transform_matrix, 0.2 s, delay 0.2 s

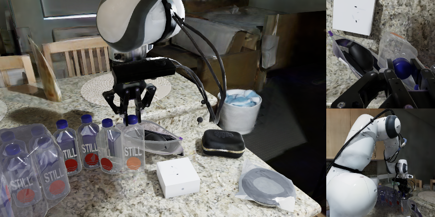R 575 193 201, 0 -1 -100, 5 100 -1, 31. Camera 24 405 541, 77 -43 -47, -48 -88 0
matrix: -0.999 0.049 0.001 0.575 0.049 0.999 -0.008 0.193 -0.001 -0.008 -1.000 0.201; gripper: 0.031

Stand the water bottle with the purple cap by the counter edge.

matrix: -0.999 0.050 -0.003 0.573 0.051 0.999 -0.005 0.195 0.003 -0.005 -1.000 0.204; gripper: 0.000
